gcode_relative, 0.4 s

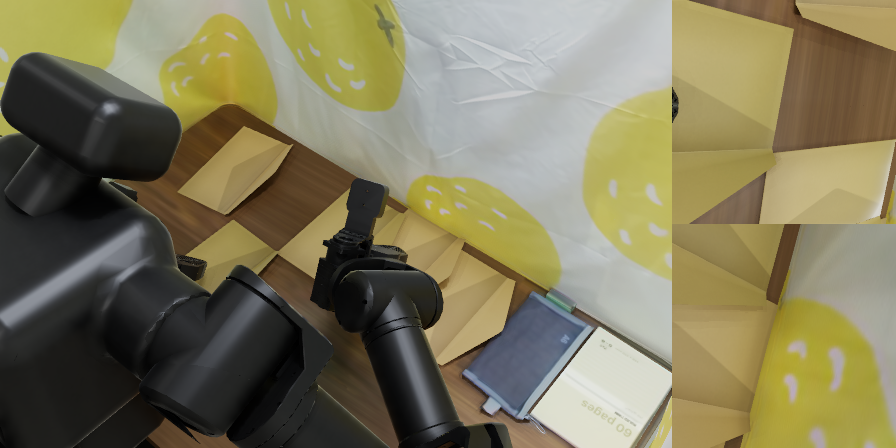R 456 -116 64, 71 17 -68, 28 -96 5, 0. L 249 125 42, 71 -17 -69, -3 -98 22, 0. Camera -218 -544 1056, 51 41 -76, 63 -78 0

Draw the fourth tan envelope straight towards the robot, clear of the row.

T1 G91 G1 X26.9 Y0.3 Z-20.5 A1.4 B0.4 C-2.2 S0.0
T2 G91 G1 X2.7 Y0.0 Z-8.7
